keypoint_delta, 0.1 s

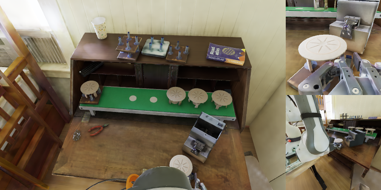R 187 903 257, 15 20 97, 99 0 -15, 24. Camera 947, -3 77 63, 100 4 0

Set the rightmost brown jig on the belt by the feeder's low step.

R497512449496503501505505499
